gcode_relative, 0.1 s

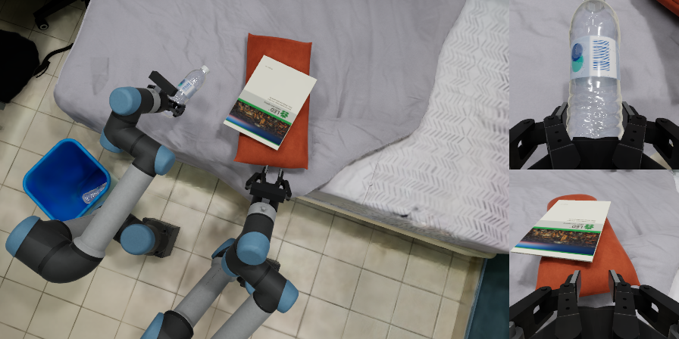R 359 -159 719, 79 5 -62, 6 -100 1, 34. L 508 238 593, 39 -16 -91, -39 -92 0, 57. Camera 194 -158 1804, 14 5 -99, 32 -95 0

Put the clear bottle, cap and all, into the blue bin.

T1 G91 G1 X0.0 Y0.0 Z0.0 A0.0 B0.0 C0.0 S34.0
T2 G91 G1 X0.2 Y-0.6 Z0.2 A0.0 B0.0 C0.0 S17.3
